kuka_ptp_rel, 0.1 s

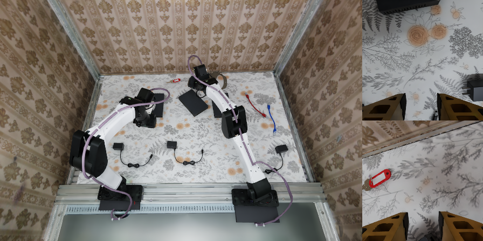R joints 22 160 147 -33 0 31, 630 -28 55, 65 27 -71, 0 -93 -36, 31. L joints -24 91 69 -55 -2 -12, 309 195 122, 23 -5 -97, -13 -99 2, 31. Camera -161 -9 975, 50 5 -86, 4 -100 -3

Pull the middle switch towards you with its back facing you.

R: PTP_REL {A1 0.05, A2 0.34, A3 0.11, A4 -0.05, A5 0.29, A6 0.22}
R: GRIP(30.1)
L: GRIP(30.4)
